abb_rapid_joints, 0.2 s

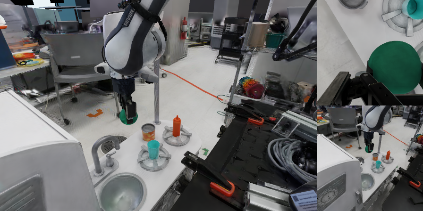R joints -4 58 7 -92 -13 149 -52, 669 34 193, 1 -1 -100, -90 45 -2, 57. Camera 240 375 568, 54 -66 -52, -77 -63 0
MoveAbsJ [-4.0,57.7,6.9,-91.7,-13.2,149.5,-52.3], vmax, fine, tool0;
g_MoveTo 57.5;

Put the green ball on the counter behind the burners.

MoveAbsJ [-4.3,74.9,7.8,-68.7,-12.9,142.8,-57.8], vmax, fine, tool0;
g_MoveTo 17.2;
